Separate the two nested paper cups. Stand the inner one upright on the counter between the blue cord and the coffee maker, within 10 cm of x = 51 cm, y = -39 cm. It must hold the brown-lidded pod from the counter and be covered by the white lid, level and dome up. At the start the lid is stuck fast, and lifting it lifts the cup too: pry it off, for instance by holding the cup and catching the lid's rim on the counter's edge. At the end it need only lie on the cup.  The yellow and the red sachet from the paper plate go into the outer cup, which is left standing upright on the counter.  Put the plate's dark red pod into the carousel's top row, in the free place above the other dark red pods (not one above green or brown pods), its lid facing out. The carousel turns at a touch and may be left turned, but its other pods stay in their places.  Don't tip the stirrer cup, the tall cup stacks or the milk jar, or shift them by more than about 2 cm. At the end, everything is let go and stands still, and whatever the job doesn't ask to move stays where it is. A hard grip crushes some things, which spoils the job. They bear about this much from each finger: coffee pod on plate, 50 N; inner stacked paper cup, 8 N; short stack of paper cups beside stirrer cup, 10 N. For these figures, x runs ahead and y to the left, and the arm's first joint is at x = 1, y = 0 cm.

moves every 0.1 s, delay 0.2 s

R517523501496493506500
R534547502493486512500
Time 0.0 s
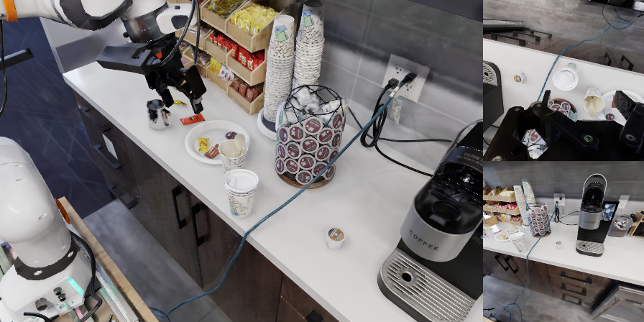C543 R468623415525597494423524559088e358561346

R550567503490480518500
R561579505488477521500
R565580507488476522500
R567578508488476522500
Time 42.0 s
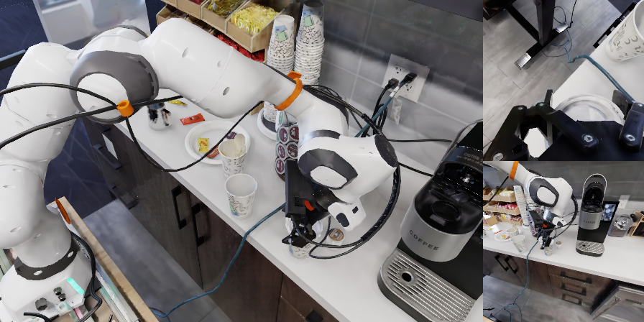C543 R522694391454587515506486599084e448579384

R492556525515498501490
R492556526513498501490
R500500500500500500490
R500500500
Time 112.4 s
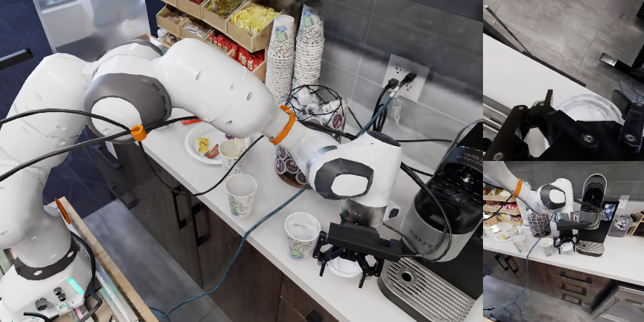C543 R553701357487594467405498531083e454585381

R505535507501502496490
R506526507501503496490
R506516506501503496490
R506509505501503497490
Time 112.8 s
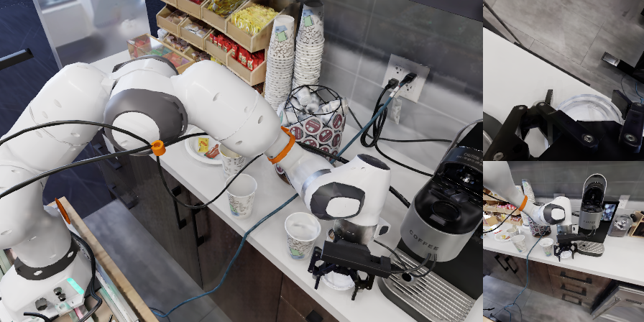C543 R553715358487593467405497530083e458591382

R505504505502502497490
R504502505502502497490
R503502504502502497490
R503503504502502497490
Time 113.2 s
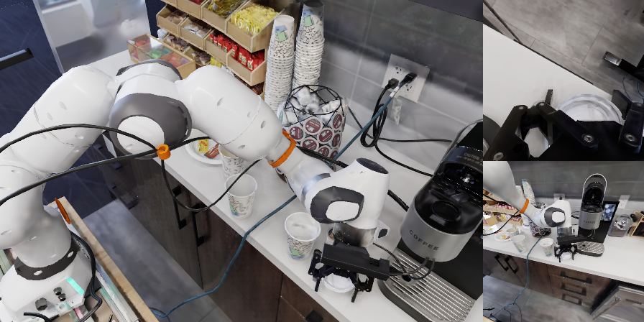C543 R553718358487593467405498530082e459593382

R502503504502502498490
R500503502
R499502501
hold
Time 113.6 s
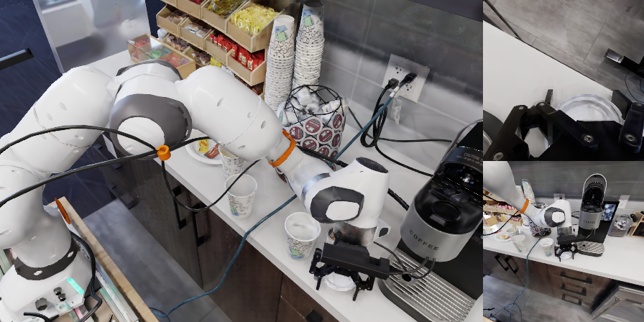C543 R554718359489594468405499531082e459593382

hold
hold
hold
hold
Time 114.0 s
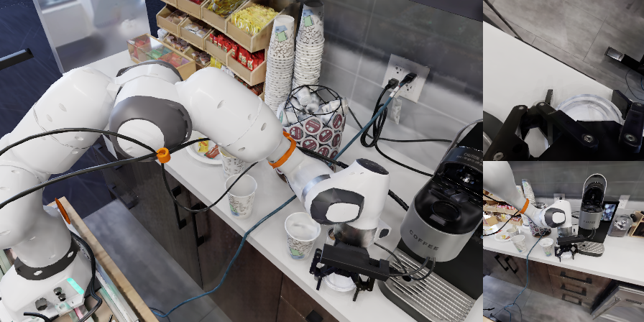C543 R554719359489594469405499532082e460593381

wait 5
R499498500499500500514
R499498500499500500506
R499498500499500500506
R499498500
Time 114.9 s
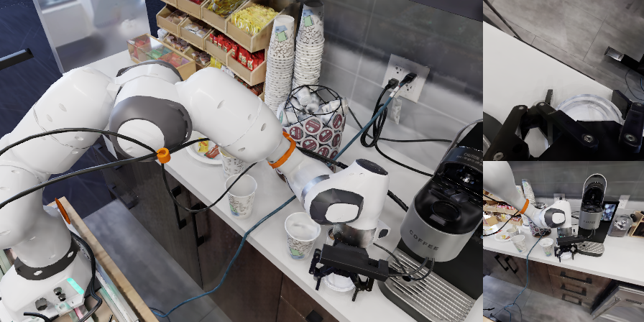C543 R554719359489594469405499532085e459593381

R499498499
R499498499
R499498498
R499499498
R499499498
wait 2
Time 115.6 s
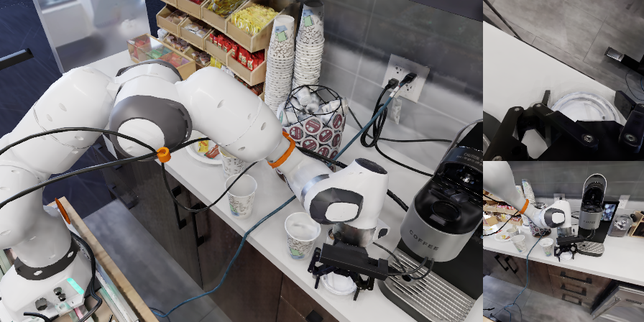C543 R554719359489594468405499532088e459593381

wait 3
R498495494
R496490487
R497481487505500499500
R498475490510499498500
R501477498524497494500
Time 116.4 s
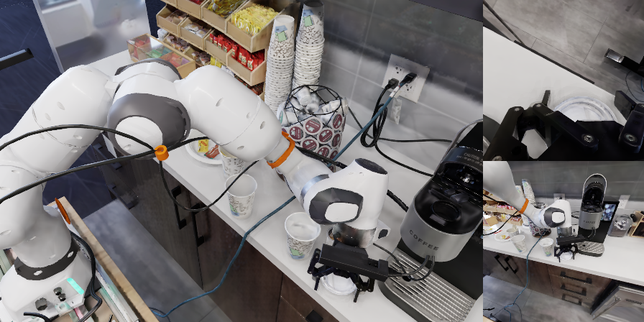C543 R554717357489594467405500532088e459592380

R502482505537496491500
R502486508545495489500
R503487507547494488500
R505490508546494487500
